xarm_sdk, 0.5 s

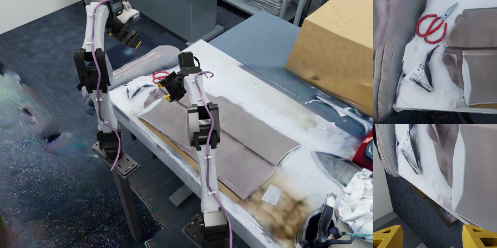R 303 278 128, -12 71 -69, 2 -70 -72, 40. L 279 441 313, 50 -1 -87, 1 -100 1, 93. Camera -370 -481 1083, 48 45 -75, 68 -73 0
right.set_servo_cartesian([303.1, 278.0, 127.5, -134.1, 4.2, 5.9])
right.set_gripper_position(366)
left.set_servo_cartesian([279.2, 441.3, 312.7, 179.3, -30.1, 0.7])
left.set_gripper_position(850)

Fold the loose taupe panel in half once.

right.set_servo_cartesian([294.5, 271.1, 151.1, -133.1, 4.1, 7.6])
right.set_gripper_position(365)
left.set_servo_cartesian([279.2, 441.2, 312.7, 179.2, -30.0, 0.7])
